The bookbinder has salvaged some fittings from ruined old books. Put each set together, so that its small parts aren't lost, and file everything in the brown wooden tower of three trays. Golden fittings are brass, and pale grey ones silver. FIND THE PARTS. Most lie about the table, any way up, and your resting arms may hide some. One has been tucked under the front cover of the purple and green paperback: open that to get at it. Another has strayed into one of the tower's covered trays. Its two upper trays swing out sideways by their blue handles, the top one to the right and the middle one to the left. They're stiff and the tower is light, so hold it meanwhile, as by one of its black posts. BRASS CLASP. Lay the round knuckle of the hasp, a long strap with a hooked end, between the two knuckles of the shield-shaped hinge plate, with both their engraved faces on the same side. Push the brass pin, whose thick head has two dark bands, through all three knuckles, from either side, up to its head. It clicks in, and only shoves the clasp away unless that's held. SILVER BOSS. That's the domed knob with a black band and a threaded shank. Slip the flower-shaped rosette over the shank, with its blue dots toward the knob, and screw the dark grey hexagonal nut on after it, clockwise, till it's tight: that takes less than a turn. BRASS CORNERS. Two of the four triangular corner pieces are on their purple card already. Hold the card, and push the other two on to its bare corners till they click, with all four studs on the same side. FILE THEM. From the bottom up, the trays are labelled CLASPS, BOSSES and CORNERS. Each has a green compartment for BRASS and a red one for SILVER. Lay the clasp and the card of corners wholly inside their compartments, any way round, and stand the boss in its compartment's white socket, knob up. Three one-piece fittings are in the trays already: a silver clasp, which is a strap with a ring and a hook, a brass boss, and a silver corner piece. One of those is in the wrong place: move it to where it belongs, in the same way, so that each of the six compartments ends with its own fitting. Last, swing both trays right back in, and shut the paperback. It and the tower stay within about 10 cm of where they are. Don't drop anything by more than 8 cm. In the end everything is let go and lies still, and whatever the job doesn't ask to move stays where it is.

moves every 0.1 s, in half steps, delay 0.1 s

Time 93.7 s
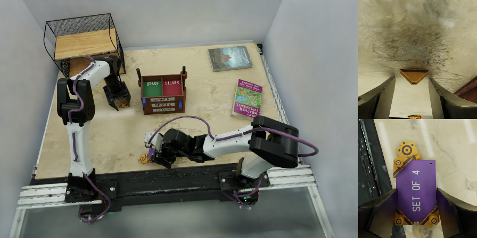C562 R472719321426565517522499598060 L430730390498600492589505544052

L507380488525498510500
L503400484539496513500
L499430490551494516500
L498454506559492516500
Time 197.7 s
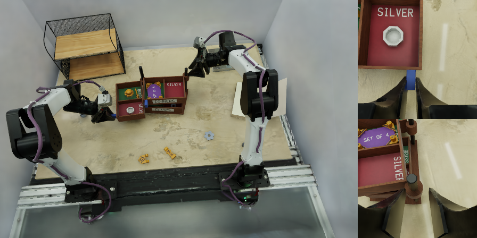C562 R505689410407535512513502599038 L432710362578561516523497403013

R552450472 L508496505
R555430454 L506496504
R544434453504500504500 L504496504
R515442435502502504500 L504496504
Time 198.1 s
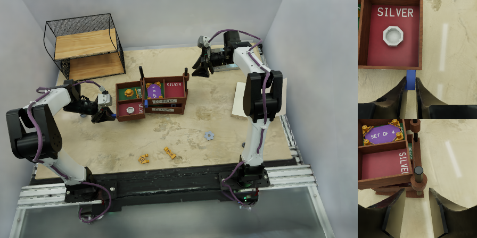C562 R511682406408536513513499599038 L432711362578561516523497403013

R494464421494506504500 L504496504
R489486427490508501500 L504496504
R468488444490520497500 L504496504
R449494458490530493500 L504496502
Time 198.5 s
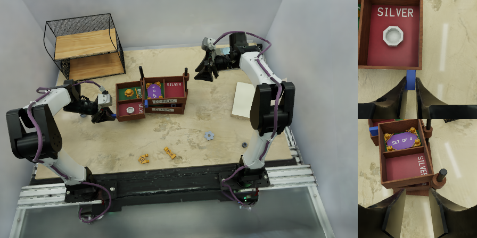C562 R510676394408536514516501599038 L432711362578561516523497403013

R450506470488532493500 L504496502
R445502480489540491500 L504496502
R448502492489550489500 L502496502
R464510501491544491500 L502496500
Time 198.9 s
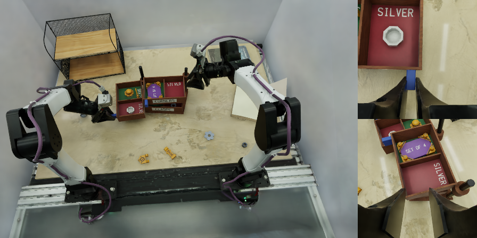C562 R501676384412542523527505596038 L432711362578561517523498403013

R462508497489548491500 L502496500
R466506504489554489500 L502496500
R462512495487562487500 L502496500
R457510487485562487500 L502496500
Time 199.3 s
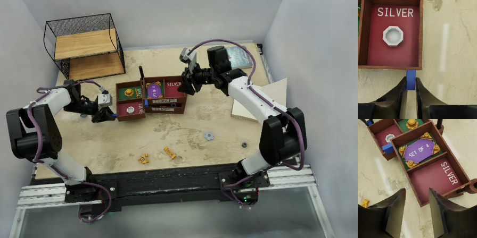C562 R492676379420549534543508590038 L432711362578561517523498403013

R462508493487566487500 L504496500
R470510500487570487500 L504496500
R472512500485572485500 L502496500
R472508498485572485500 L502496500
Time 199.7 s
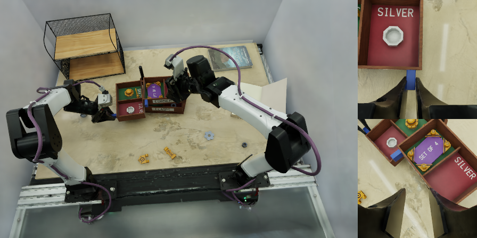C562 R483678372433558547562510578038 L432711362578561517523498403013

R469504506487572485500 L502496500
R469512514487574485500 L502496500
R471534516485574481500 L502496500
R473546516483572481500 L502496500
